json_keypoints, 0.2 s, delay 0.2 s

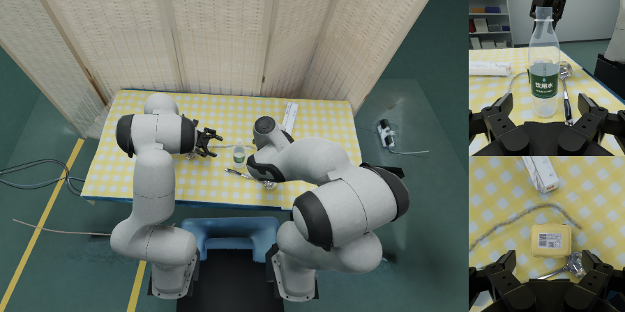R 426 -141 165, 22 -18 -96, -64 -77 -1, 85. L 483 84 115, -26 -93 -26, -96 27 0, 85. Camera -139 26 1145, 49 -1 -87, 1 -100 3
{"right": {"points": [399.3, -120.0, 280.2, 459.3, -101.0, 165.4, 392.1, -181.2, 164.7]}, "left": {"points": [514.2, 195.9, 146.4, 432.5, 98.5, 115.2, 533.4, 70.2, 115.1]}}

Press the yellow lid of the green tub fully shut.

{"right": {"points": [395.9, -123.8, 286.1, 455.7, -105.5, 171.0, 388.8, -186.3, 171.2]}, "left": {"points": [514.3, 195.9, 146.3, 432.6, 98.5, 115.1, 533.6, 70.2, 115.1]}}
